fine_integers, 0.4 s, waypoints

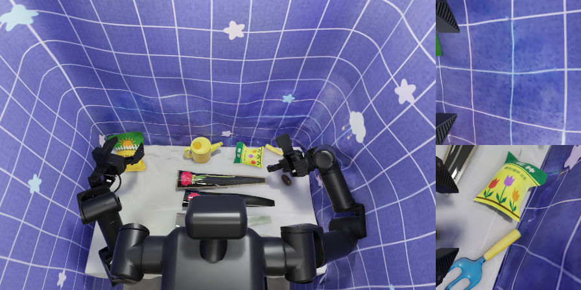R 440 -297 105, 39 13 -91, 39 -92 4, 79. L 485 351 263, 93 -24 -26, -25 -97 -1, 108. Camera -101 -5 1235, 50 -1 -87, 0 -100 1
44018,-29735,10512,-29625,-6216,-6486,7928,48469,35094,26269,23622,-3106,18106,10780

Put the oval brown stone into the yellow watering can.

42601,-32431,9358,-30069,-7653,-3608,6673,48469,35094,26269,23622,-3106,18106,10780
